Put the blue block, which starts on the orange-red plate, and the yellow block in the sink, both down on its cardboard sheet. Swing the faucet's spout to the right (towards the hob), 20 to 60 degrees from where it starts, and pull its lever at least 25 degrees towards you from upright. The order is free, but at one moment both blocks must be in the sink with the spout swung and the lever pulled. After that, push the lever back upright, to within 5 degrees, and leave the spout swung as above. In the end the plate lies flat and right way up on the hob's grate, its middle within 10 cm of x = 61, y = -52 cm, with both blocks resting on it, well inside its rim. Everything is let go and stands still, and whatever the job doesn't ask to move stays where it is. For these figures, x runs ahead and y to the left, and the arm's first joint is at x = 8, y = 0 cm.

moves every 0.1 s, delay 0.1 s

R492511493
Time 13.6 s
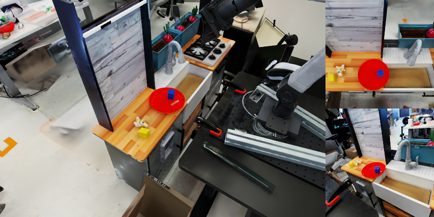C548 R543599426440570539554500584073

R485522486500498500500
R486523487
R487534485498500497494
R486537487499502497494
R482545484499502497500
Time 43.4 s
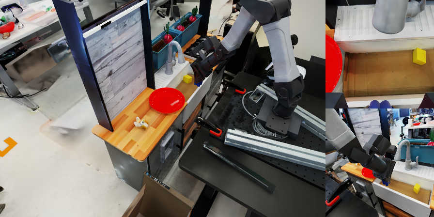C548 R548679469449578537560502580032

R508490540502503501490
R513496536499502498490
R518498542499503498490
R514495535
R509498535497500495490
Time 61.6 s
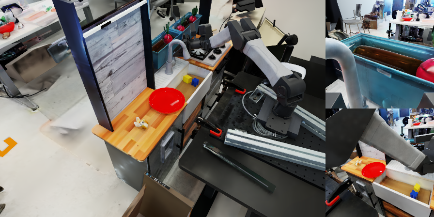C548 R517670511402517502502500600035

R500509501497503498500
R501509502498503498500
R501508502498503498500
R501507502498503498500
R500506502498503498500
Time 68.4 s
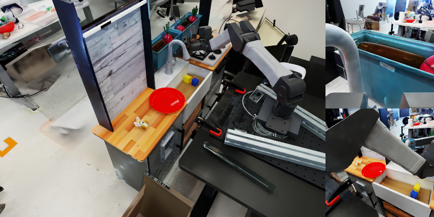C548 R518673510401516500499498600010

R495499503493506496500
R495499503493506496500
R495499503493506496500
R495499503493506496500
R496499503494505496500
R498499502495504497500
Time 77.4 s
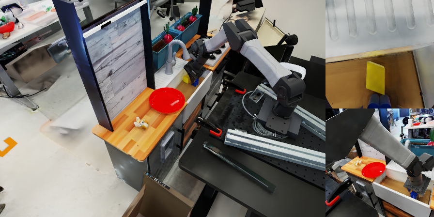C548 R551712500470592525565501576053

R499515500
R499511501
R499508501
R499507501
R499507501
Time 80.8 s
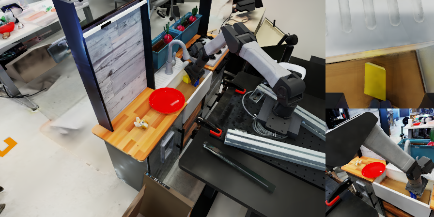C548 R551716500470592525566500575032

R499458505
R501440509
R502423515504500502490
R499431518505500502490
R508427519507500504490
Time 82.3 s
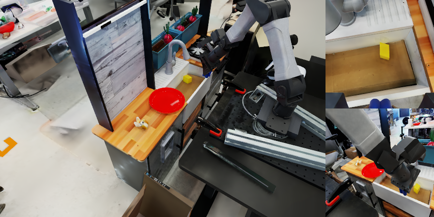C548 R559683481456582535566503575032

R466468490512496508490
R468470489511498507490
R469471483510498506490
R472472490510499506490
R471472489510499505490
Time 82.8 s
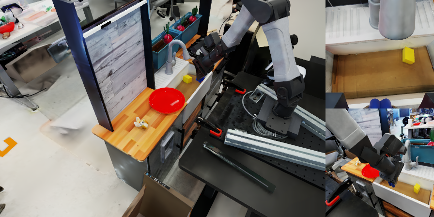C548 R550682470451581533560504580032

R471472488509500505490
R469473483508500504490
R473473490508500504490
R472475489507500503490
R472476487506501502490
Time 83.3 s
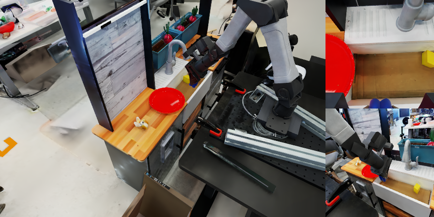C548 R541681459451581531556503583032

R469478481504501501490
R474478486504501501490
R474479484502501499490
R472478485501501498490
R467478483500502497490
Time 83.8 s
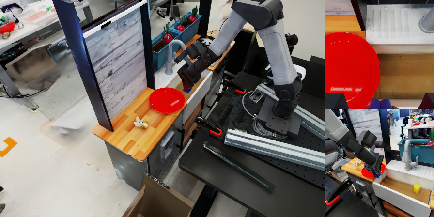C548 R532680449454584529555501584032

R472480486
R474485481499501496490
R479491478497502493490
R475493475496502492490
R481497479497501494490
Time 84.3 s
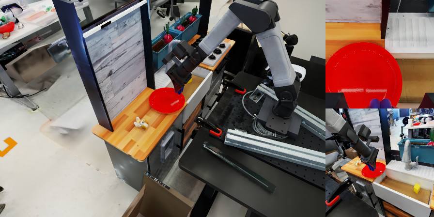C548 R520675441457586527553500585032

R483507477496501492490
R484514479495502491490
R481515483496503492490
R482517486498502494490
R486517489499502495490
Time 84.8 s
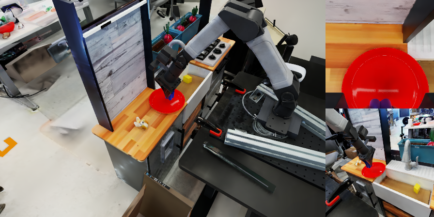C548 R508679432464591522552500585032

R490517495499502497490
R495516499500502498490
R498513501
R496511502
R494506503
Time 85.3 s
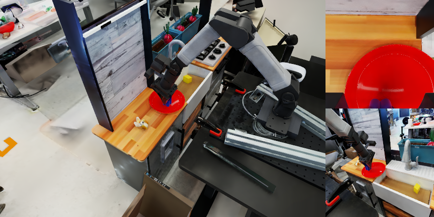C548 R508687430468593520553500585032

R492504504502501502490
R490503504502501503490
R489503505503500503490
R490505504503500504490
R490504504503500504490
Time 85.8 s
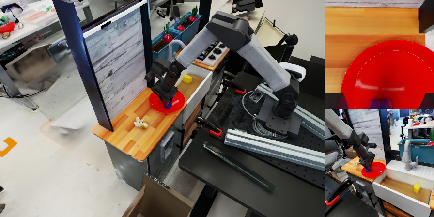C548 R508690430470594519553499585032

R488502505503500504490
R488499505503500505490
R487498505503500505490
R488498505503500505490
R488498505503500505490
R488498505503500505490
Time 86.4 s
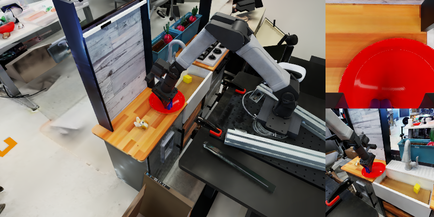C548 R509691430471594519553499585032

R489499504503500504490
R492499503502500503490
R495499502
R497498501
R499499501
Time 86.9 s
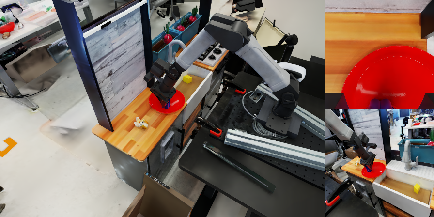C548 R506691431467592521553499585032

hold
hold
hold
R501500500500500499523
R501499500500500499523
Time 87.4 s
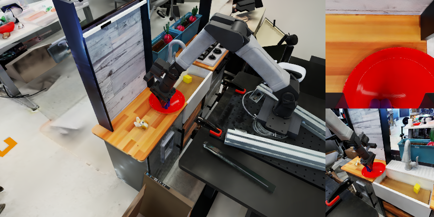C548 R505691431467592522553499585037

R502500500500500499518
R503501499
R504501498
R504501498
R501492499
R498482501
R500472501
R501462502
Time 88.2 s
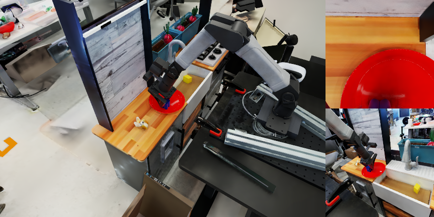C548 R505690431467592522553499585055

R514459507502501503500
R524454514504501507500
R528456517505500509500
R528464528506500511500
R525469533508499513500
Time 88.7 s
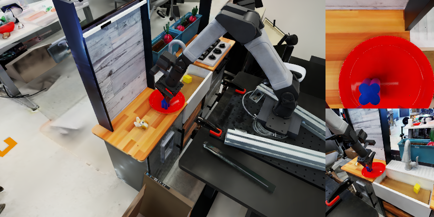C548 R516681433468592524556498583055

R526471532508498513500
R514473524507497512500
R508474528507496513500
R508476532508497513500
R517478536508498513500
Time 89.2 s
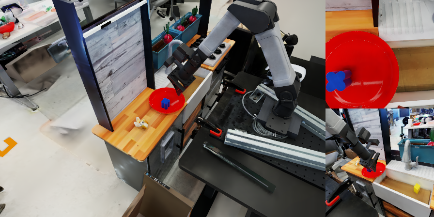C548 R527679442463588529559498581055

R513480529507498510500
R512480530507497510500
R511479532508497511500
R516480535508497511500
R514481530507498509500
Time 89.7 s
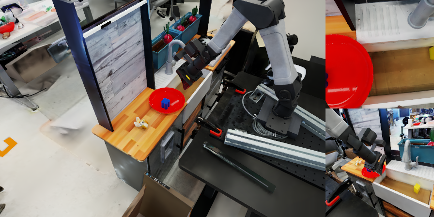C548 R537679453459585534563499578055

R514480531508498509500
R513480531508497509500
R518482534508497510500
R515483528507498508500
R516485530507498507500
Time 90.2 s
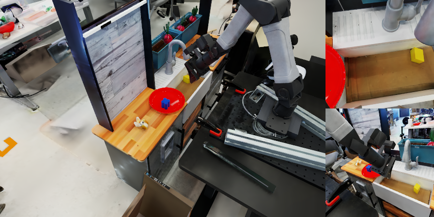C548 R545678464456581539566500575055

R515488530507497507500
R517491534507496507500
R514492530506497506500
R511497533506497505500
R506500536505496505500
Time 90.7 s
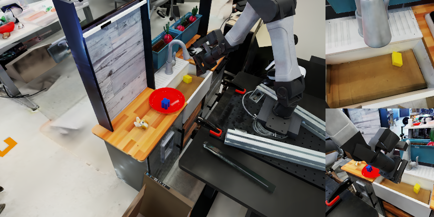C548 R553677475454577544570500572055

R507503543505495505500
R507500534505496504500
R507502532504496502493
R503504527502495502493
R501506529502495502500
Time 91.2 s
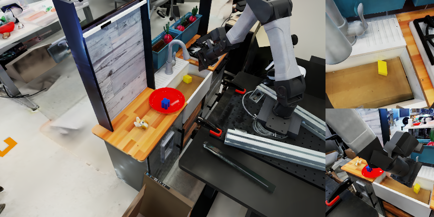C548 R556679489452574547570500571048

R505507523500495501500
R508508514498496500500
R507509509497496499500
R505508505497496499500
R504508504497496499500
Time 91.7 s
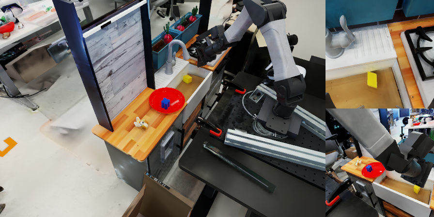C548 R556681500450571549569499572048

R505507503497496499500
R506506504498496499500
R507506504498497499500
R506506504498497500500
R506506502498497500500
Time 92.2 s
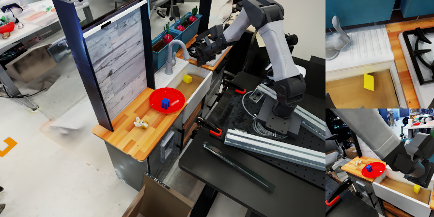C548 R556682503450572549569499572048

R505505499497496500500
R505504497497496499500
R504503497498497499500
R504502497498497500500
R504503496498497500500
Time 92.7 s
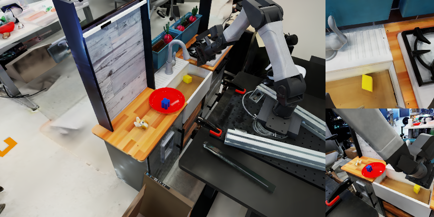C548 R556683504450572548569500573048

R504503497498497500500
R503502498
hold
hold
hold
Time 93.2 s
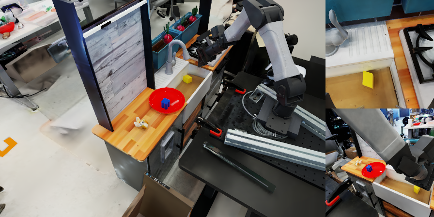C548 R558684503449573545567501574048

hold
hold
R491510503
R483520506500499500500
R475530508
R470534506500498500500
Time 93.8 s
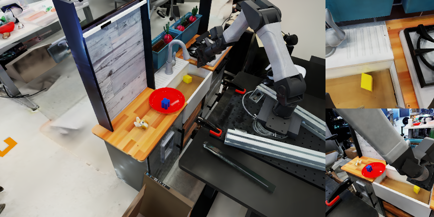C548 R556687505448573545566501575048

R472527505
R472525505
R473525506
R473526506502503500500
R475526503502504500500
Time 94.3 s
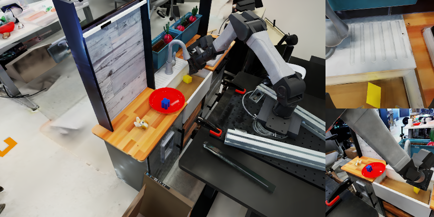C548 R544702506446573541562502579048

R482518502502504500500
R488514505502505501500
R491510510503505501500
R492509512504505502500
R494506510503504501500
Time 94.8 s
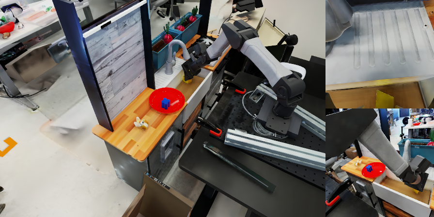C548 R540710505446574540561502579048

R495506507503504501500
R494504508503504501500
R494504507503504501500
R494505507503504501500
R494506506502504501500
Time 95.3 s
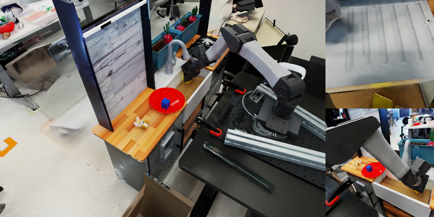C548 R540714506447574541562502579048

R494505506502504501500
R494502505502504501500
R495499503502503501500
R495498503502503501500
R495498503502503501500
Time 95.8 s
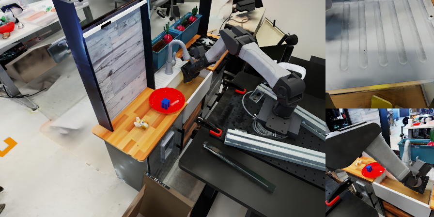C548 R539716507447574541562501578048

R495498503502503501500
R495498503502503501500
R496498504502502501500
R498498504
R500499503
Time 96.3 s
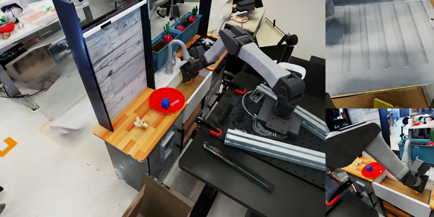C548 R538716507447573543564501577048

R500499502
hold
hold
hold
R501501500500500500466
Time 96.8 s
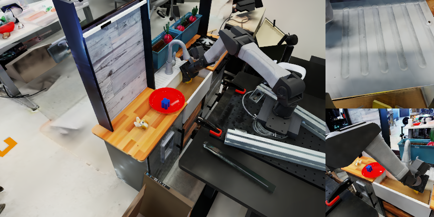C548 R538716508447573544564501577048

R501500500500500500466
R501500500500500500479
R501500499500500500491
R501500500500500500491
R500500500500500500491
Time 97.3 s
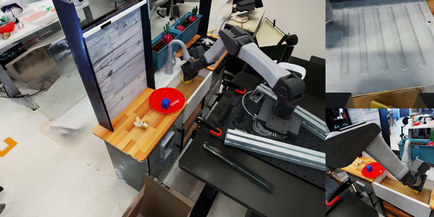C548 R538716508447573544564501577024

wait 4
R499491502
R497481504
R501469504
R504458503
R517443503
R526430506
R536419506503501501490
R527434508503500501490
R527437500503498501490
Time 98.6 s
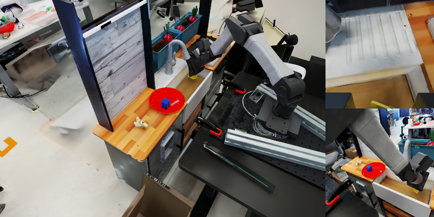C548 R547702506450574544567501574024

R520441482502495501490
R522440461500494500490
R508443460502493501490
R496448467504493503490
R487457469505493503490
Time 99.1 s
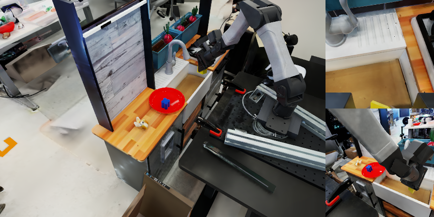C548 R556686495451576542567502574024

R485467475505493503490
R478472472505493503490
R475472473505494503490
R473470469505495503490
R476469479506497503490
